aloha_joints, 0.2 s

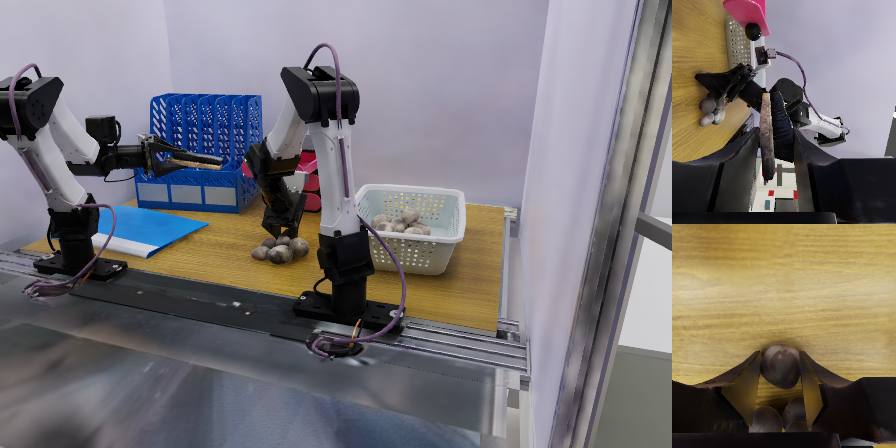R joints 49 103 54 -13 28 41, 288 -60 18, 63 1 -78, 2 -100 0, 39. L joints 13 64 14 47 68 -88, 246 190 205, 57 -82 -2, 2 -1 100, 33. Camera -763 -522 493, 89 28 -36, 31 -95 0
[0.234, 1.121, 0.251, 0.813, 1.192, -1.527, 0.39, 0.858, 1.795, 0.945, -0.221, 0.495, 0.713, 0.46]

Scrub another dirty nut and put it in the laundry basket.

[0.234, 1.121, 0.251, 0.813, 1.192, -1.527, 0.00, 0.845, 1.723, 0.908, -0.163, 0.423, 0.599, 0.00]
